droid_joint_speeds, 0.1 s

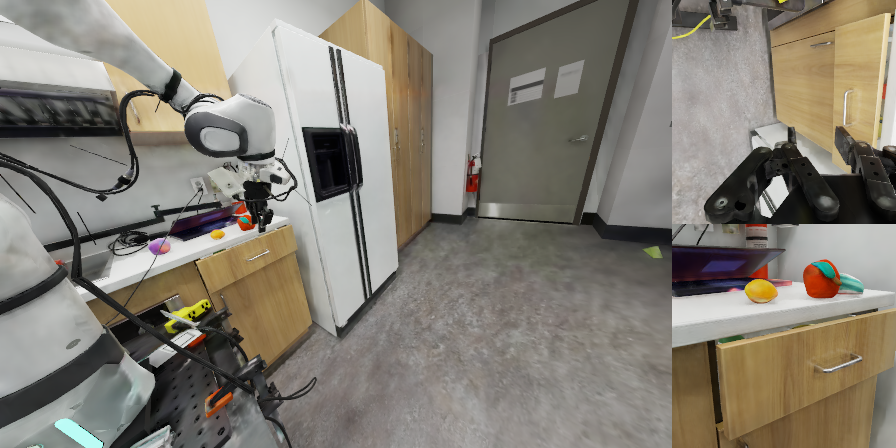R joints 15 -16 -5 -152 35 132 -16, 384 158 298, -6 45 -89, 0 89 45, 45. Camera 193 -447 452, 62 72 -31, 72 -68 -15

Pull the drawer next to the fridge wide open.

[0.17, 0.41, -0.02, 0.10, 0.74, 0.12, -0.58, 0.50]
